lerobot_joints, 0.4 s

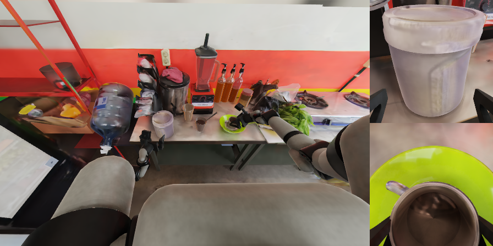R joints -24 34 -14 -67 6 21 -51, 631 -289 69, 46 47 -75, 70 -71 -1, 73. L joints 26 37 -3 -109 23 -14 -11, 512 220 80, 94 -31 -10, -32 -95 0, 89. Torso joints 691. Base. Camera 66 60 636, 70 -1 -71, -1 -100 1
{"right_j1.pos": -23.9, "right_j2.pos": 33.6, "right_j3.pos": -14.2, "right_j4.pos": -67.2, "right_j5.pos": 5.8, "right_j6.pos": 20.5, "right_j7.pos": -50.6, "right_grip.pos": 81, "left_j1.pos": 25.7, "left_j2.pos": 37.0, "left_j3.pos": -2.5, "left_j4.pos": -109.0, "left_j5.pos": 22.6, "left_j6.pos": -13.6, "left_j7.pos": -10.6, "left_grip.pos": 99, "t1.pos": 691.3, "forward.pos": 0.0, "left.pos": 0.0, "turn_left.pos": 0.0}

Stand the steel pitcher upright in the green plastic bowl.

{"right_j1.pos": -24.4, "right_j2.pos": 31.2, "right_j3.pos": -13.8, "right_j4.pos": -63.9, "right_j5.pos": 3.9, "right_j6.pos": 18.5, "right_j7.pos": -50.5, "right_grip.pos": 72, "left_j1.pos": 25.7, "left_j2.pos": 37.0, "left_j3.pos": -2.5, "left_j4.pos": -109.0, "left_j5.pos": 22.6, "left_j6.pos": -13.6, "left_j7.pos": -10.6, "left_grip.pos": 99, "t1.pos": 691.3, "forward.pos": 0.0, "left.pos": 0.0, "turn_left.pos": 0.0}
